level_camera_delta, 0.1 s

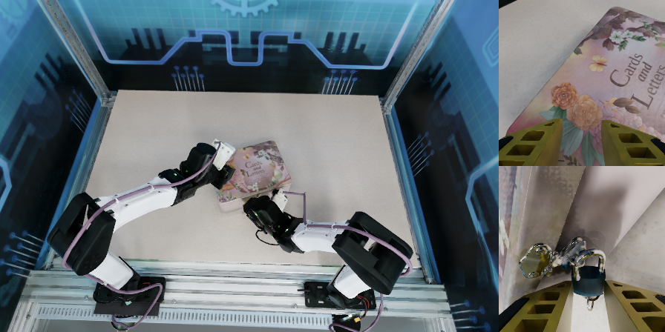R 8 925 375, -42 66 62, 59 72 -36, 23. L -74 842 483, 44 66 62, 79 5 -61, 31. Camera 965, 0 87 50, 100 0 0

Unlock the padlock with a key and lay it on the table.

R502482512506504509489 L497525484490504503501
